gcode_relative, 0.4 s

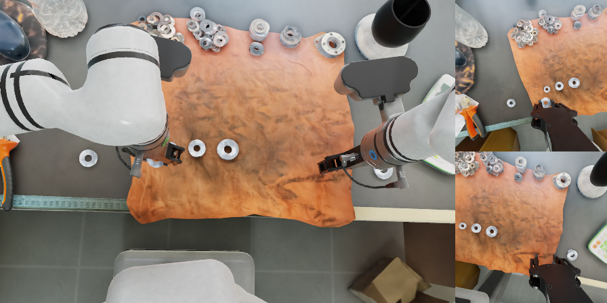R 259 -259 58, 1 1 -100, 17 -98 -1, 47. L 274 48 58, -1 0 -100, -22 -98 0, 30. Camera 150 -1 698, 20 -10 -97, -2 -99 10

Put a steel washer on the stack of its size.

T1 G91 G1 X-14.3 Y-81.0 Z-9.7 A-0.3 B0.2 C1.1 S47.4
T2 G91 G1 X4.9 Y-47.2 Z-5.3 A0.1 B0.0 C2.4 S23.1
